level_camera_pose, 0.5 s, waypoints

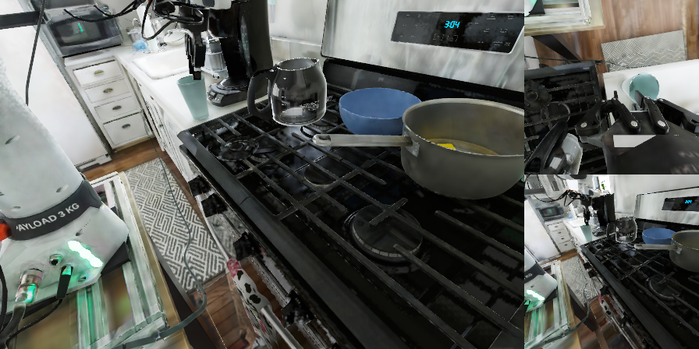R -221 197 757, -28 96 0, -40 -12 91, 44. Camera 356, -8 61 79, 99 13 0
R445549439472596500460488591044

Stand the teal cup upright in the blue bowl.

R440560443460592498466487593044
